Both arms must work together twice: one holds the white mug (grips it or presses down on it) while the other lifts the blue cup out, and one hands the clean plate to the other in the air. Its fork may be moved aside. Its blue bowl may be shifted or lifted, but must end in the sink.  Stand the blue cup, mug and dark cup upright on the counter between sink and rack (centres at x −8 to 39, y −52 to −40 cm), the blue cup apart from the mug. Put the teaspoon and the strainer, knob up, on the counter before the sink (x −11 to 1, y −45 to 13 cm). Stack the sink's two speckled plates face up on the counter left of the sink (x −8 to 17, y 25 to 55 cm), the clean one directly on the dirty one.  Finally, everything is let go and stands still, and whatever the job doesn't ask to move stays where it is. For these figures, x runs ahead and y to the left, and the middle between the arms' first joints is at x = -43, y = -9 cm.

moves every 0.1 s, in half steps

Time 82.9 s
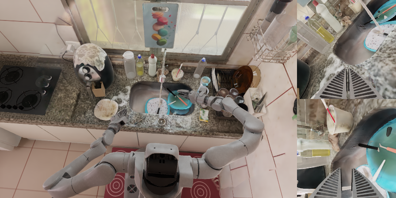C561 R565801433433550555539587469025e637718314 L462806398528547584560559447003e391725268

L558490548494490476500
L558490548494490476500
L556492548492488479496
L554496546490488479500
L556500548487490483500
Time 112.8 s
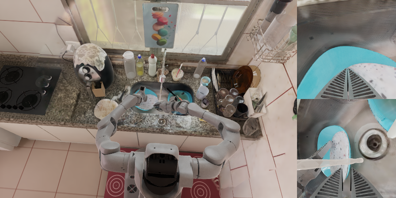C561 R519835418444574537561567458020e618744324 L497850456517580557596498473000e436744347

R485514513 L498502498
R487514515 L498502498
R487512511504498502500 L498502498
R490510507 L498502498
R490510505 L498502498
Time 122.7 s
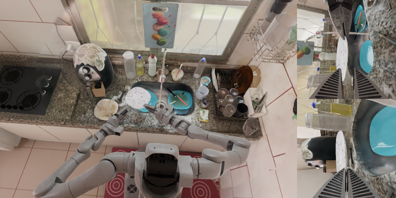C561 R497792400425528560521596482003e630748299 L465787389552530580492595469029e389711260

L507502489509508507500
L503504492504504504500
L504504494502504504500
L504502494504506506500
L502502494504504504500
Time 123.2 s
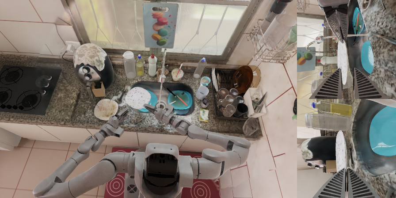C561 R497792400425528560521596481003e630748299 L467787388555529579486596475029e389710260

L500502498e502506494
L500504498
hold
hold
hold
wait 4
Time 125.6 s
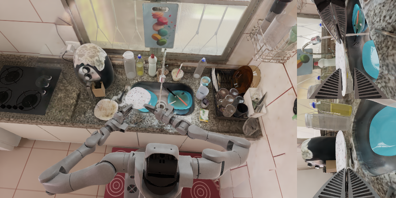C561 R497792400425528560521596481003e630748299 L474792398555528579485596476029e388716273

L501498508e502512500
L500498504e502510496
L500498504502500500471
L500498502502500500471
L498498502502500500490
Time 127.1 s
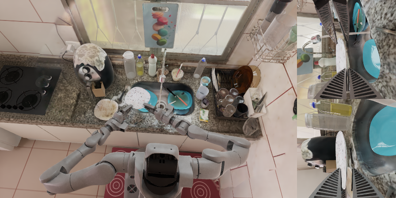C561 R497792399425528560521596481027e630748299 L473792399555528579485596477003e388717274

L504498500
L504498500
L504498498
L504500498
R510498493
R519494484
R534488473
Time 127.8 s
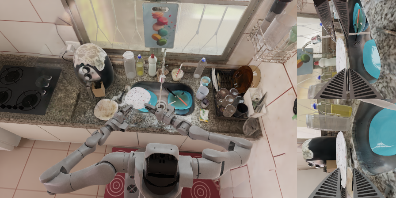C561 R499791398425528560521596482029e632746297 L474792399555528579485596477003e388717273

R543484465
R544482474498494496500 L488502497498498500497
R541482487495490492500 L475504492
R533478505495488488500 L455508483498492500497
R523478514495486488500 L438514479496488500497e506498445
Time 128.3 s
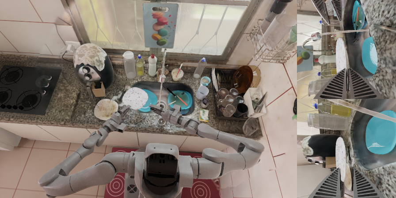C561 R508787394423534554528594481029e638736293 L468792397552528581486596475003e388716269

R518480519497488490500 L432514475496488500497
R515482517497490492500 L432514475496488502497
R513484513495492492500 L428518474496486502497
R511486511498492494500 L430518473496486500497
R509486509498494494500e497500510 L430516475496488500497
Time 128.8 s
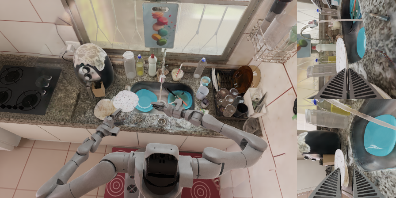C561 R512783398422540547536591482029e639732298 L451795392543531585488595472003e390714257

R509488509498494494500e497502510 L428514476496488502497
R504500498494492496500 L428514476496488502497
R504496502496492496500 L428516474496488502497
R505488508498494496500 L428516476496486500497
R502488506 L428514476496486500497
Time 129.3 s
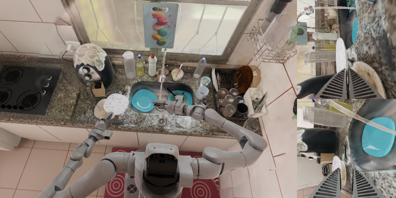C561 R514782399421545542541589481029e638732301 L434797386534534588489594468003e392711250

R500490502 L428512476498486500497
R498494500 L428514476498488500497
R498496498 L432524481496490500497
R498496498 L437534487496492500497
R498496498 L451544494
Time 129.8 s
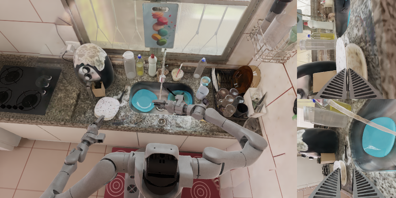C561 R514781399421545542541589481029e638732301 L419804382526536590491593465003e393710247

L464548501
L480538506
L492526505
L498512504498500502514
L498502504494500504500
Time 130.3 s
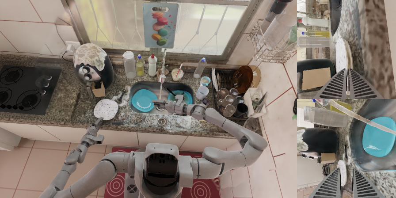C561 R514781399421545541541589481029e638732301 L415811382526537589491593464009e392713251

Re496512496 L498494506484500505505
Re496512496 L500498504476498506500
R499514490 L504500502470500506506
R500504498 L506500502468500506510
R500496504 L506496496474500506510
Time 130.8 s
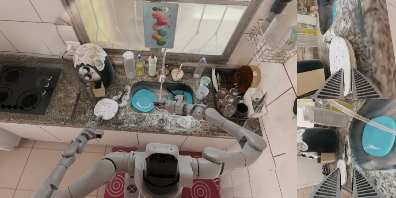C561 R513781399421545541541589481029e638733301 L415810384522557579486582444019e391705251

R502496502 L503494488480500506506
R500498502 L494492474490500503500
L491488463
L489474461
L490460469
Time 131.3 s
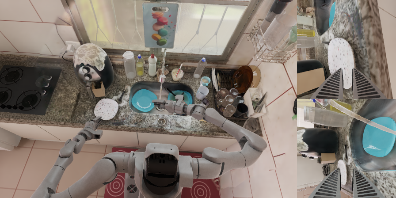C561 R514781399421545541541589481029e638733301 L414804378521562575484578440023e393699246

L494476478
L497480482
L497472488
Re496512496 L497472488
Re496514496 L497478488
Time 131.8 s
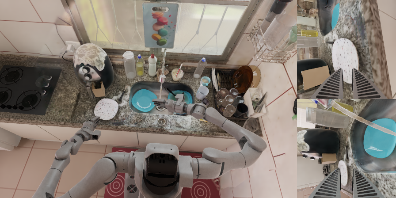C561 R514780399421545542541589481029e638734301 L413797375521562575484578440023e395694241

R499510492 L497482490
L499484492
L500492494
L500494494
L498492494
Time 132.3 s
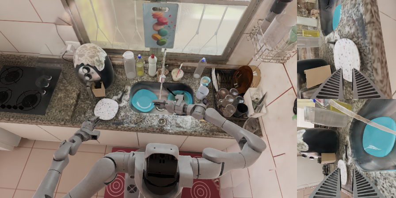C561 R514781399421545541541589481029e637735300 L413794374521562575484578440023e396693239

L498490496
L500490496
L500490494
L500494494
Re496510498 L500498496
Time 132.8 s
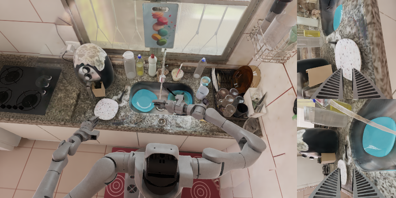C561 R514780399421545542541589481029e637735300 L413792373521562575484578440023e397691238

Re496510498
R498510494
R500502500
R500496504
R500496504
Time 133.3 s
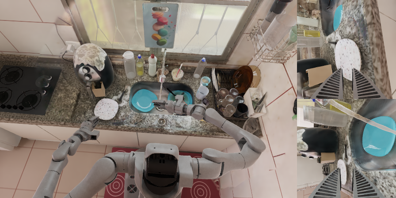C561 R513781399421545541541589481029e637736300 L413792373521563575484578439023e397691238

hold
hold
hold
hold
hold
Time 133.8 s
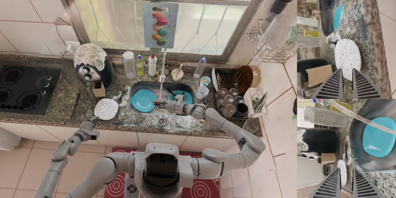C561 R514781399421545542541589481029e637736300 L413792373521563575484578439023e397691238

hold
hold
hold
hold
hold
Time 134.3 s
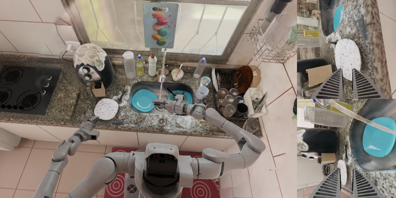C561 R514781399421545541541589481029e637736300 L413792373521563575484578439023e397691238

hold
hold
hold
hold
hold
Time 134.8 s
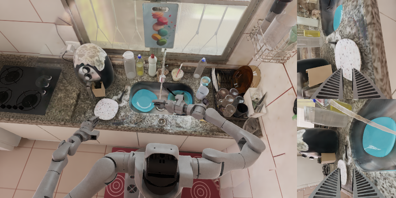C561 R514781399421545541541589481029e637736300 L413792373521563575484578439023e397691238

done
